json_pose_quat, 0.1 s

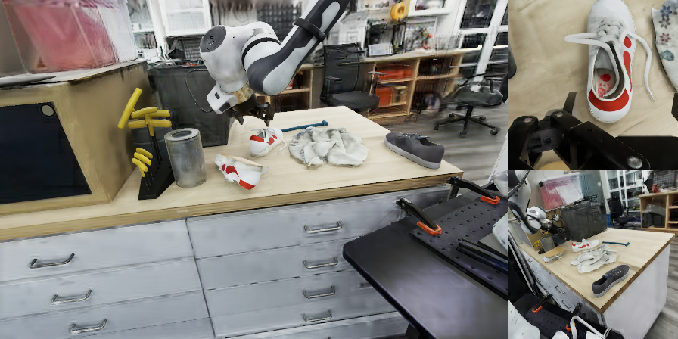R 657 255 128, 47 -46 -76, -72 -69 -3, 88. Camera -88 593 384, 81 -35 -47, -43 -90 -7
{"arm": {"position": [0.657, 0.255, 0.128], "rotation": [0.125, 0.861, -0.373, 0.324], "gripper": 0.088}}

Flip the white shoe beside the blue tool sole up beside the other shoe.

{"arm": {"position": [0.663, 0.262, 0.119], "rotation": [0.129, 0.869, -0.372, 0.300]}}
